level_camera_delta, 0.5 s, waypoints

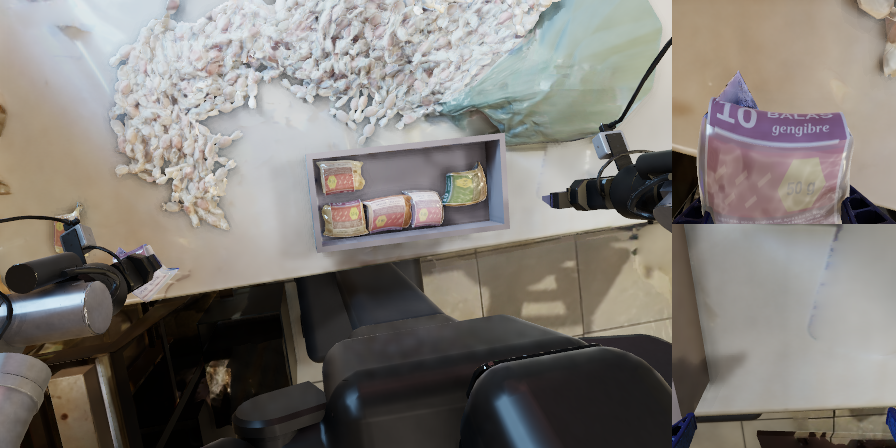R 539 761 -36, 0 100 0, 99 0 11, 102. L -298 788 -180, 0 100 0, 86 0 51, 63. Camera 914, 9 99 -12, 100 -9 0

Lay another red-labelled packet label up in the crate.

R500500500500500500501 L652498619501516497459
